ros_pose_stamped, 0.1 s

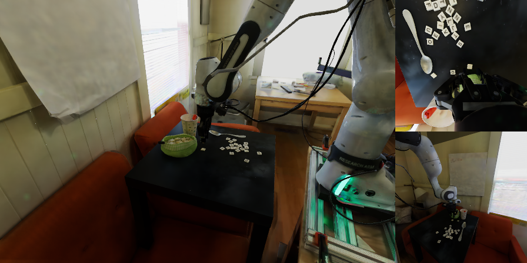R 522 -44 63, -1 1 -100, -15 99 1, 36. Camera 181 659 518, 42 -78 -47, -88 -48 0
pose: {position: {x: 0.5217, y: -0.0440, z: 0.0632}, orientation: {x: 0.076, y: -0.997, z: -0.004, w: 0.005}}
gripper: {position: 0.0362}

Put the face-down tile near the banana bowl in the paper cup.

pose: {position: {x: 0.5236, y: -0.0396, z: 0.0405}, orientation: {x: 0.042, y: -0.999, z: 0.003, w: 0.000}}
gripper: {position: 0.0364}
